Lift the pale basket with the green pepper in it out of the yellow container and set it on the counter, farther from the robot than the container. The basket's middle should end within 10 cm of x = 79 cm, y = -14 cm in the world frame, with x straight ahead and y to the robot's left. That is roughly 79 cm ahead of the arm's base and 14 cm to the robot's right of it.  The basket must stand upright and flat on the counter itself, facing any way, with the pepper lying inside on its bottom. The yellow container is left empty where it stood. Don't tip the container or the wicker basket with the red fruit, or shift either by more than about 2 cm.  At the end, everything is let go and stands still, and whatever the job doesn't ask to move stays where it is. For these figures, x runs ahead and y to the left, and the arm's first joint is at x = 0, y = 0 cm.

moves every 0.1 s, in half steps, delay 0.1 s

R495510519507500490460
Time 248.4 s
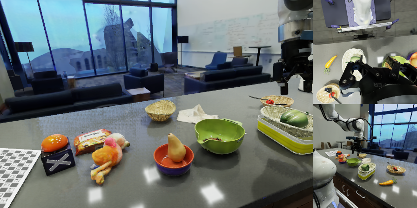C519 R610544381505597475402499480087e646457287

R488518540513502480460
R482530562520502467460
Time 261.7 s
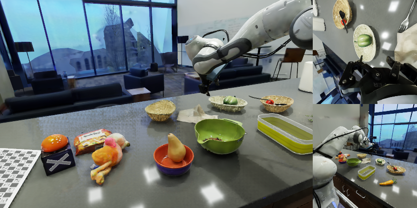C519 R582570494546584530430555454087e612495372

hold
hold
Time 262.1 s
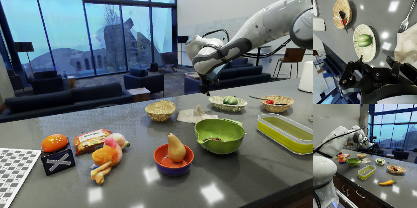C519 R582570494546584530430555454087e612495372

hold
hold
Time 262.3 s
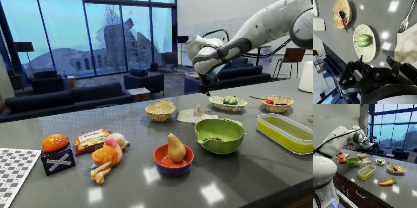C519 R582570494546584530430555454087e612495372

hold
hold
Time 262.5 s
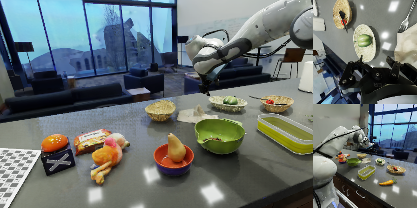C519 R582570494546584530430555454087e612495372

done
